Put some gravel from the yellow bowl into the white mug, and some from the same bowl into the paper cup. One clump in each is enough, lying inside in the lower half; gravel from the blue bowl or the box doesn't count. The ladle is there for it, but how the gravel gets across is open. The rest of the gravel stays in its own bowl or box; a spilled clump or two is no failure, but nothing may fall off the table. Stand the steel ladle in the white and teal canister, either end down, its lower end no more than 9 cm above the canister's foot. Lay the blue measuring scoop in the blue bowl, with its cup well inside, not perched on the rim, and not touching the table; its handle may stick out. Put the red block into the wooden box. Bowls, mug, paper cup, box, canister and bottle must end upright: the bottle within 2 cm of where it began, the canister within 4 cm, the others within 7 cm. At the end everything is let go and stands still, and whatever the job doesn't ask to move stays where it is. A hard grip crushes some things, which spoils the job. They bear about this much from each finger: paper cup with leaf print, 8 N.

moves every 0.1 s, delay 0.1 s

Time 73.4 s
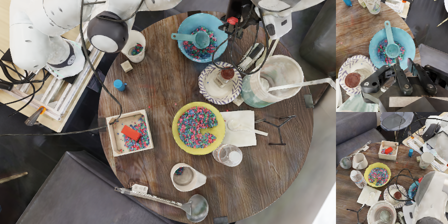C584 R542694341456589514521495598023e464665334

hold
R499499501
R499498502
R499498503
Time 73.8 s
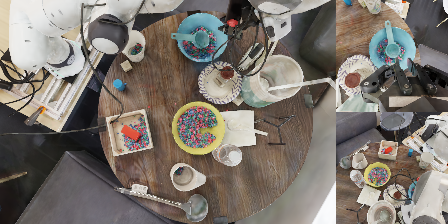C584 R541695340456588514521495598023e464665334

R500499502
hold
hold
R502501499
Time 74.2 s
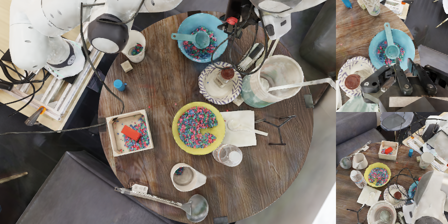C584 R541694341455588514521495598023e463664334

R502501499
hold
hold
hold
